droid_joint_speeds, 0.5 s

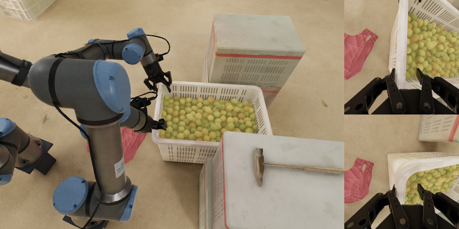R joints -74 -114 -93 -80 66 2, 594 -162 282, -3 -48 -87, 51 -76 40, 56. L joints -147 -108 -115 -20 103 -79, 399 -270 283, 47 -15 -87, 51 -76 41, 56. Camera 42 -585 1073, 48 32 -82, 56 -83 0

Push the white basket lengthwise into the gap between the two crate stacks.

[-0.01, 0.00, 0.01, 0.00, 0.00, -0.01, 0.36, 0.00, 0.00, 0.03, -0.03, 0.00, 0.00, 0.36]
